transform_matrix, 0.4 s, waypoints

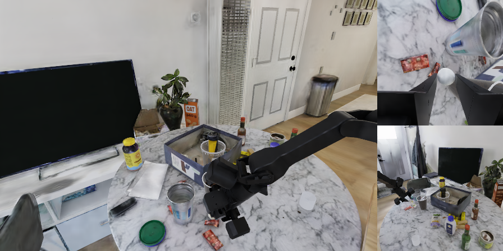R 418 277 103, 50 10 -86, 82 -36 44, 24. Camera 164 602 604, 67 -60 -44, -69 -72 -5
matrix: 0.263 0.823 0.503 0.418 0.929 -0.357 0.098 0.277 0.260 0.442 -0.859 0.103; gripper: 0.024

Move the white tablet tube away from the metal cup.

matrix: 0.515 0.718 0.469 0.392 0.793 -0.607 0.059 0.214 0.326 0.341 -0.881 0.169; gripper: 0.000
